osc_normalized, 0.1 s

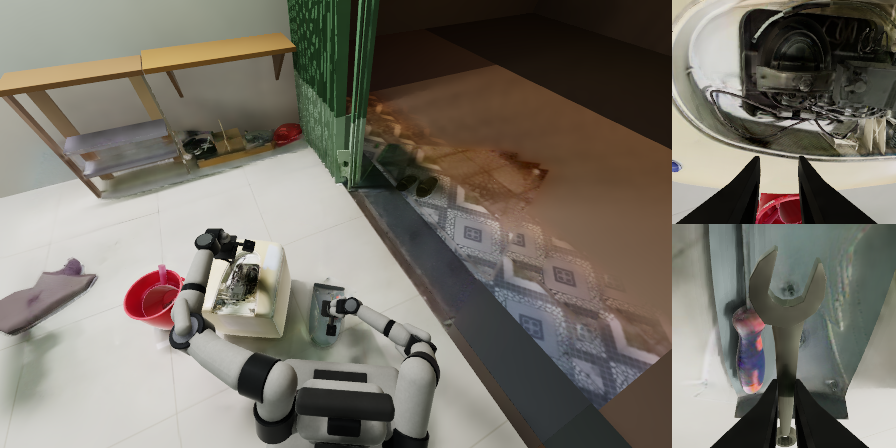R 420 60 110, 25 12 -96, -1 99 13, 10. L 486 465 410, -1 0 -100, -100 -9 1, 24. Camera -55 24 1347, 63 3 -78, 7 -100 2

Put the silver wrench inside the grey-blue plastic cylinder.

[0.005, 0.036, -0.008, -0.013, 0.004, -0.015, 1.00, 0.000, 0.000, 0.000, 0.000, 0.000, 0.000, 0.47]
